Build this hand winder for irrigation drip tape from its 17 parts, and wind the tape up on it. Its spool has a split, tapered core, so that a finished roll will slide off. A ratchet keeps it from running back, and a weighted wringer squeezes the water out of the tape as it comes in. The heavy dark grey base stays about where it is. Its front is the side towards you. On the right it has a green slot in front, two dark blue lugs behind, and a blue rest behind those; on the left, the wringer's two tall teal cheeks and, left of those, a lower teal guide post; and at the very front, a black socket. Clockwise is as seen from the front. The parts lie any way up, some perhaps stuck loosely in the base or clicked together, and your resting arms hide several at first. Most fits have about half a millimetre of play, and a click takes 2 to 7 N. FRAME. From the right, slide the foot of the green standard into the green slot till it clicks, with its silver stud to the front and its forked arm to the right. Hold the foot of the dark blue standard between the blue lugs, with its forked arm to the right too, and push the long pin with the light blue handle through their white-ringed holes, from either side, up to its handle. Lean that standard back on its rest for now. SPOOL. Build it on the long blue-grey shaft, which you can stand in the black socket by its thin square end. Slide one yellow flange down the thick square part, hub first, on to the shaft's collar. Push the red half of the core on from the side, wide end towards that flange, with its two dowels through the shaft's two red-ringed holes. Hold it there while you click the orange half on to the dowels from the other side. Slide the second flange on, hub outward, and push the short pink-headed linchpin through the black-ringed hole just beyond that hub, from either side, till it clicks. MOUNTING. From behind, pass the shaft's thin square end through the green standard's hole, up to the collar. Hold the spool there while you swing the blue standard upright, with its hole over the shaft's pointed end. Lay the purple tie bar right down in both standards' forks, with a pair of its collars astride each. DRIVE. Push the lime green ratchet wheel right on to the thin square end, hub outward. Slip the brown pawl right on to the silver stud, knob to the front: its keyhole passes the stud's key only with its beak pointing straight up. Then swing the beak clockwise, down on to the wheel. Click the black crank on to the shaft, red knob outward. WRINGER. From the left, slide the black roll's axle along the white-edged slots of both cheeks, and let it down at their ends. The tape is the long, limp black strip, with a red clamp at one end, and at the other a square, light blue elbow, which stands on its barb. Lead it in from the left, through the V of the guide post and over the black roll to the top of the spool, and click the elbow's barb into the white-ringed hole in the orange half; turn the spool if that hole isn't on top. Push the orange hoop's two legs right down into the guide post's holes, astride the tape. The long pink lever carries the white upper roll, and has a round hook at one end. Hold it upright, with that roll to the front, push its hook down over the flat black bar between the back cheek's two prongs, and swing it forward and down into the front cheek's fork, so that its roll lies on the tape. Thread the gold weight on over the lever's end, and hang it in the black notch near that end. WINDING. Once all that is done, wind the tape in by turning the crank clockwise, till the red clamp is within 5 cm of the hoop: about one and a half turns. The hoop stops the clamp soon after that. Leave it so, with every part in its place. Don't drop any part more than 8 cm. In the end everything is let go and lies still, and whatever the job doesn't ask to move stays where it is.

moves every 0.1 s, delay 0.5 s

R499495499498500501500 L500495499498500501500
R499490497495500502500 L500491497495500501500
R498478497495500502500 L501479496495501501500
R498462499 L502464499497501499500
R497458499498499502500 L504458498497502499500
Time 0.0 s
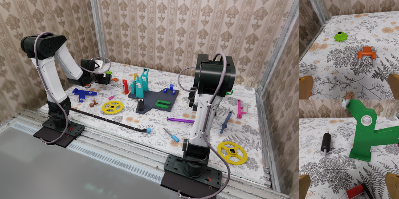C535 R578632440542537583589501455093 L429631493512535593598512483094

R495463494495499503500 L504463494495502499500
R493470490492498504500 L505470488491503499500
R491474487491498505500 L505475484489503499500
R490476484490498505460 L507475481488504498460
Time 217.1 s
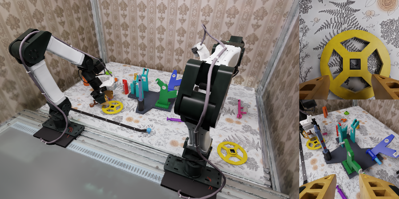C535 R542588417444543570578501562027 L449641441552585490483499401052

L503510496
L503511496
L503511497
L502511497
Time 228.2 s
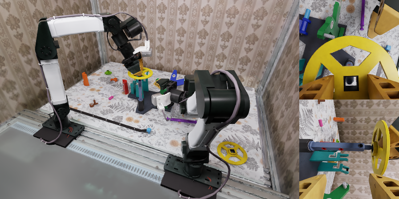C535 R510608423423508564496400508052 L493594432550586495493498400039

L499496500
hold
hold
hold
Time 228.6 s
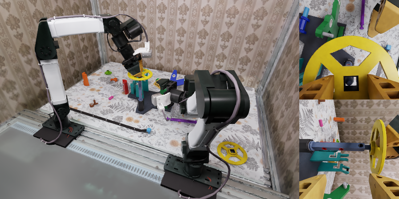C535 R510609423423508564496400508052 L492595432550586494493497400039

hold
L501501502
L502500504501500499490
L502502504
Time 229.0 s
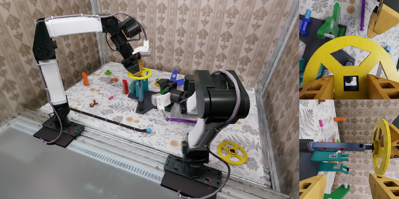C535 R510609423423508564496400508052 L492594432552585495494498400039

L502504504
L501507503
L501508503
L501506503
L501504503
L501504503
L501503502
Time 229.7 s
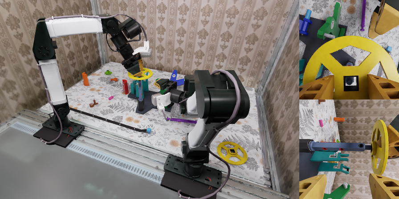C535 R510609423423508564496400508052 L493595432552585495494498400039

L501504502
L501505502
L500505502
L501505502
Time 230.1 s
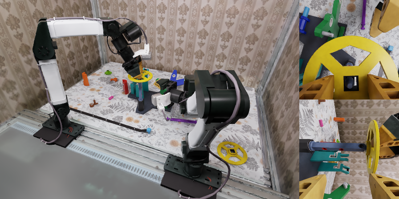C535 R510609423423508564496400508052 L493598432551586495494498400039

L501505503
L501504503
L501505502
L501504502
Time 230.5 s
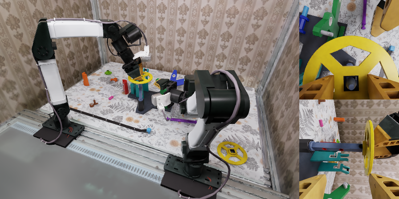C535 R510609423423508564496400508052 L493600432552586495494498400039

L501504502
L501504502
L502505502
L501504502
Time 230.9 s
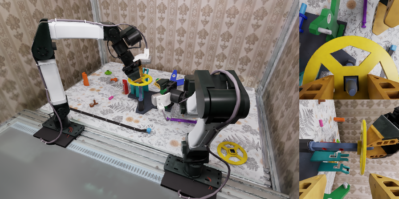C535 R510609423423508564496400508052 L493602432551586495494498400039

L501505502
L501504503
L501503502
L500504502501501500490
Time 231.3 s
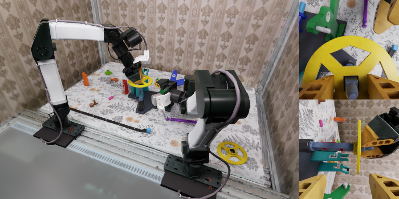C535 R510609423423508564496400508052 L493605432551586495494498400039

L499505501
L498506501500500501490
L498505501
L499501501
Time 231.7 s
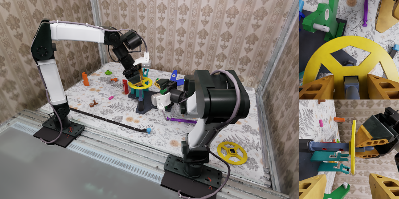C535 R510609423423508564496400508052 L493607432551586495494498400039

hold
hold
hold
hold
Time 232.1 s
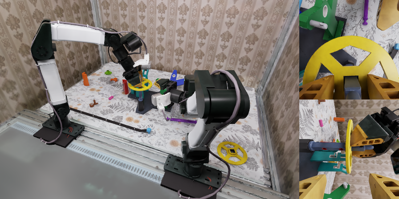C535 R510609423423508564496400508052 L492609432551586495494497400039

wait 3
R497498505
R494497510501502500500
R491497512
R488501512
R489502512
R489500512
R490500512
R491499510
R492500509
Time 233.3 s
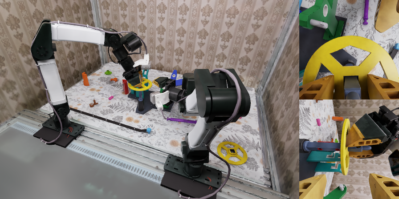C535 R508607425424508564496400507052 L492609432551586495494497400039

R492500507502500501500
R491502506501499501500
R490503504
R491501503
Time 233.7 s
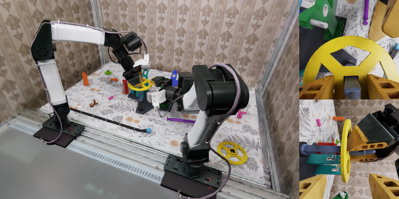C535 R505608428424509565495400509052 L492609432551586495494497400039

R494500503
R496499503
R497499503
R497499502
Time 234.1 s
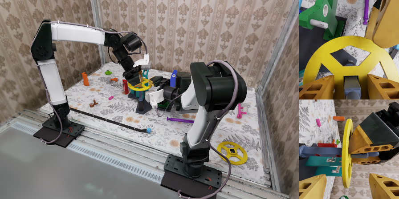C535 R503609430424510565495401509052 L492609432551586495494497400039

R497499502
R497499501
R498499501
hold
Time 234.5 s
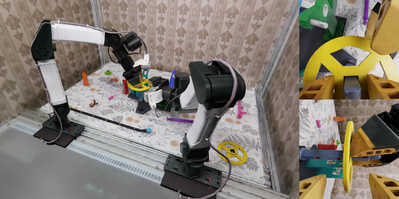C535 R502610430424509564496401509052 L492609432551586495494497400039

hold
hold
R500500500499499500473
R500501499499499500473
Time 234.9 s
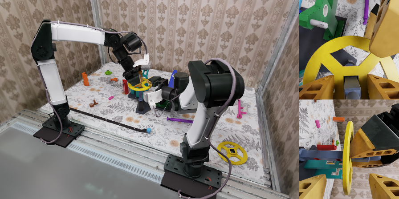C535 R502609430424509564496400508052 L492609432551586495494497400039

R500501499499499500485
R500503499
R501503499
R501503499
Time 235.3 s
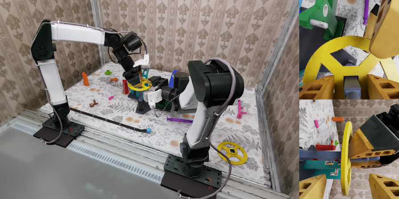C535 R501609431424508564496400507047 L492609432551586495494497400039

R500503499
R500503499
R500503499 L500501500500501500514
R500503499 L500501500500500500510
R500503499 L500501500500500500509
R500502499
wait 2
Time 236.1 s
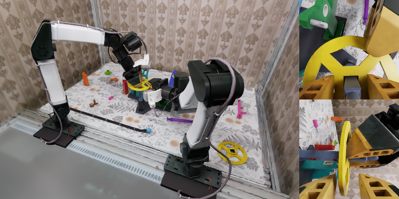C535 R501609431424507564496400507027 L492609432551586495494497400039

hold
hold
hold
hold
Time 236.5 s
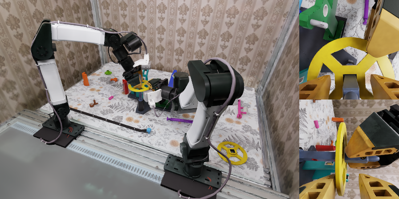C535 R501609431423508564496400508027 L492609432551586495494498400049

L498498500
R500501500 L496496499
L495493499
L493491499500501500500
L492489498
R500501500 L491488497
R500501500501500500500 L491487496499501501500
L492486496
R500500500 L493484498
L494481498
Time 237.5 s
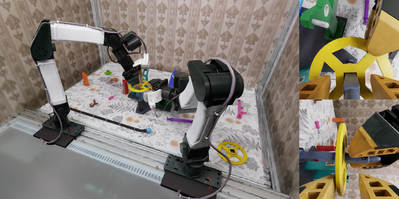C535 R501609430423508564496400508027 L492608432551586495494498400049

R500500499 L495479499
L494479498
R501502499 L494480498
L495481498
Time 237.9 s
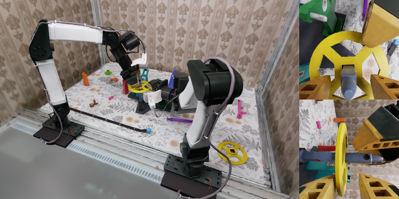C535 R501610431423509564496401509027 L489608432549587495494497400049

R500502499 L495480497
R500503498 L495480497
R500503499 L494480497
R500504499 L494480497
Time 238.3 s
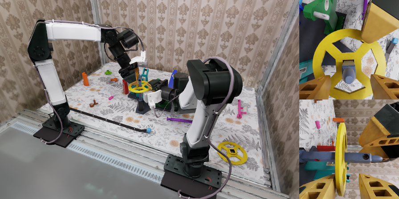C535 R501610431423508564496400508027 L488605432549587495495497400049

R500503500 L494480497
R500503499 L495481496499502498500
R501503500 L496480497499502498500
R500505500499501499500 L497480498499502498500
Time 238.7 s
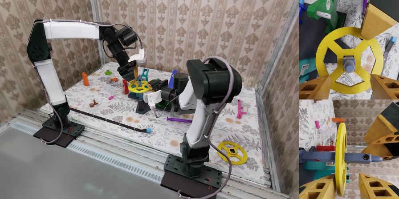C535 R501610431423508564496400507027 L486603433549587495495498400049

R500506500 L497480499
R501507500498501498500 L497481499499501498500
R502507501498501498500 L497484498
R502509502497501497500 L498486496
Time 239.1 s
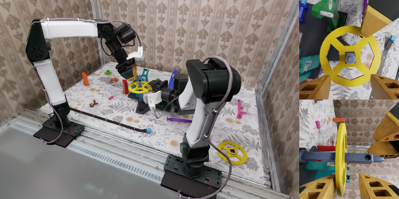C535 R501611431423508564496400507027 L485600433549587496495498400049

R501512502496501496500 L499488496
R501515502495501495500 L499489496
R501517502494501495500 L500490496
R501517502494502495500 L500490496499501498500
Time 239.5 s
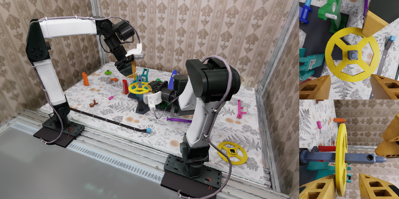C535 R501612430423508563496400508027 L484597434549587497495499400049

R502516503495502494500 L500490496499501498500
R502516504495502494500 L500491497
R502516504495502494500 L500493497
R501515504495502494500 L499496498
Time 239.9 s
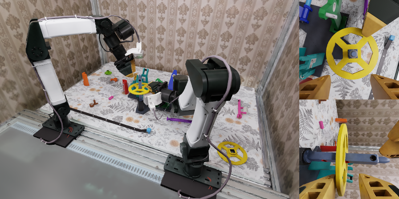C535 R501614430423510563494401509027 L484596434549587497495499400049

R501514505495502494500 L499498499
R501513505495501494500
R500512505495501494500
R500511506496501494500
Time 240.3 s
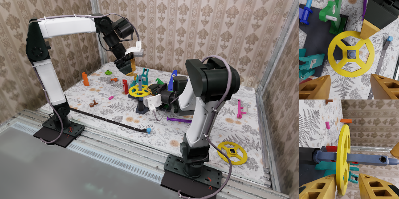C535 R501617430423515562491401513027 L484595434550586496495498400049

R500512505496501493500
R499512505496501493500
R499512505496501493500
R498512505496501494500
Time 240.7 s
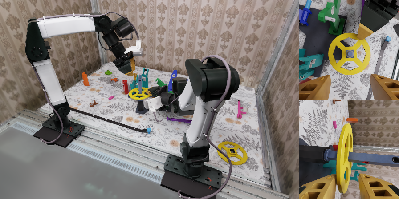C535 R502621430424520562487402517027 L483594433550586495494498400049

R499511504496501494500
R498511504496500494500
R498510504496500493500
R498510505496500494500
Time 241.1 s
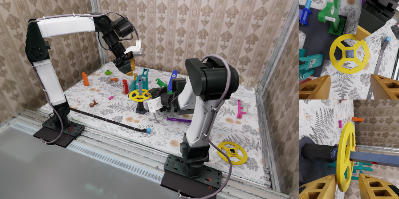C535 R502624430426525562484403520027 L483594433550586495494498400049

R498511503496500494500
R497511503496500494500
R497508502497499495500
R497504503498500496500
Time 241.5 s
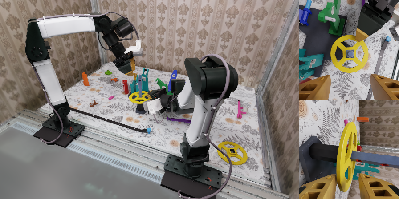C535 R502627430427530561480405523027 L483594433550586495494498400049

R498503503499500497500
R498502503499500497500
R498502503
R498501503
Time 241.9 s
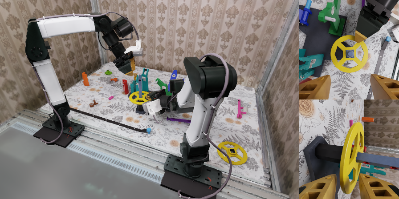C535 R502630430428534560477406526027 L483594433550586495494498400049

R499501503
R500502502
R500502501
hold
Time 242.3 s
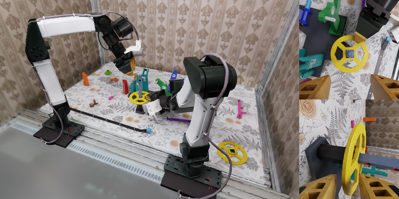C535 R502631430428535560476407526027 L483594433550586495494498400049

hold
hold
hold
R499499498499499500513
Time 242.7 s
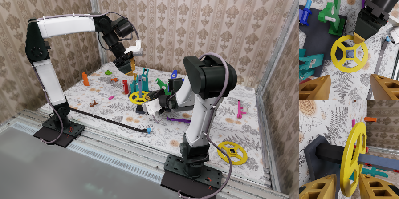C535 R502631431429537559474407526027 L483594433550586495494498400049

R499501495499498500513
R504498491499498500508
R508495487
R508493488
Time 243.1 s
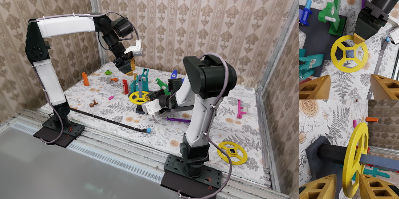C535 R502631431429538559473407527027 L483594433550586495494498400049

R509492486
R510496484
R511498483498499502500
R508499485498498502500
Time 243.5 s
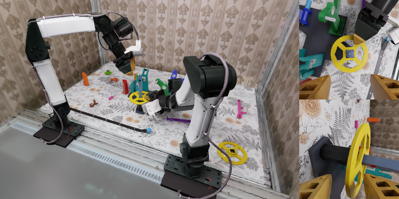C535 R502632430429539558472408528039 L483594433550586495494498400049

R510497486499499502500
R513495486500500501500
R511495487
R506498488
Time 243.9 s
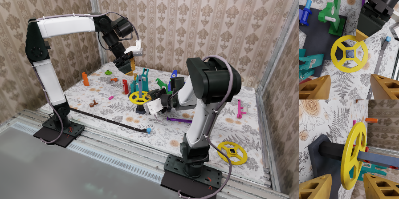C535 R504629429429539559472408527039 L483594433550586495494498400049

R502503489498498502500
R502504490498498502500
R502503490
R502503491
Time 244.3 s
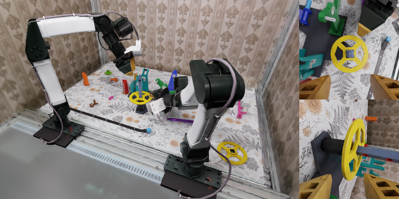C535 R507627427430538560472408526039 L483594433550586495494498400049

R501502492
R500499496
R500498498
hold
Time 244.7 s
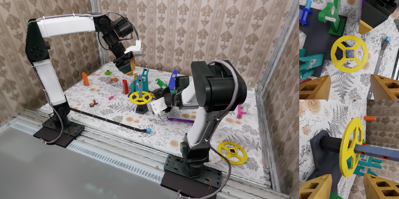C535 R508627427429538560472407526039 L483594433550586495494498400049

hold
hold
hold
R503496495497500500500 L492491500499501501500
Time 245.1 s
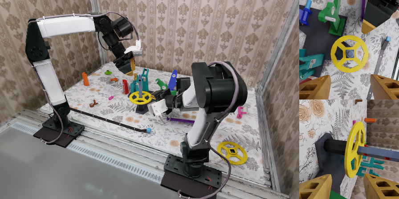C535 R508627425428538558473407527039 L483594433550586495494498400049

R505492489495499500500 L483482500499501503500
R509483487494499501500 L477482512500498503500
R510477488494500503500 L474490521500495505500
R508480492495500503500 L476501518498495506500
R507479494494502505500 L479513519497495507500
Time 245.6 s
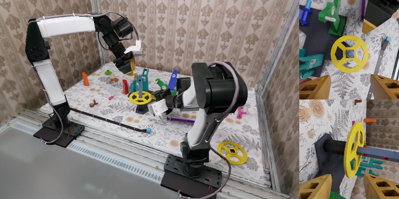C535 R508627424428537558474407527039 L483593433551586495494498400049

R509479496492503506500 L481524520497494509500
R511476498492505508500 L482531523496493510500
R510476500490506510500 L482539526495492511523
R508481499488507512500 L482546529494491513523
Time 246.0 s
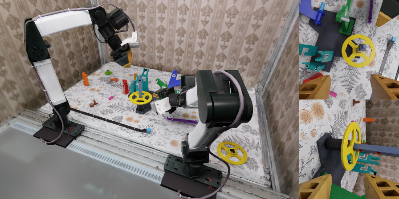C535 R512622421428538558475408530039 L479586440553585501499502400049

R507484499487507512500 L484547530495491512513
R508484500486508512500 L485546532496491511500
R508482501486508513500 L485545533497490511500
R508482502487508513500 L485542532497490510500
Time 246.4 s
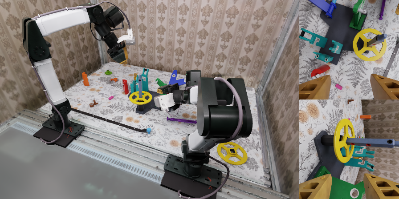C535 R516617419429537560480408534039 L474587448551586506507503400054

R508482501487508513500 L485544532497490511500
R508482501486509513500 L484545532496490511500
R508482501487508513500 L484545530496490510500
R510481502485509514500 L484547529495490510500
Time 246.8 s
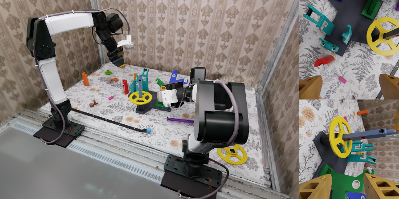C535 R519614418430537561492411545039 L469595457544589508518500402071

R511482501483510516500 L485547528495491509500
R512480501481512518500 L489547521495492509500
R512480500480512519500 L491546515495494508500
R512480500480512519500 L493540506495496507500
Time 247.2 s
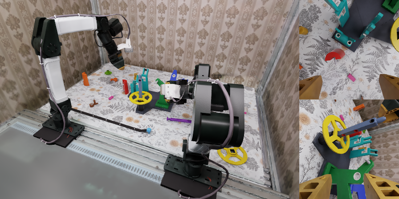C535 R522611418432537563506417555039 L465603468538592512528501404071

R512480500480512519500 L493535500494497506500
R512481499479512520500 L493530498494497506500
R512483499479512520500 L493526496494497506500
R512483499478512520500 L493525496494497506500
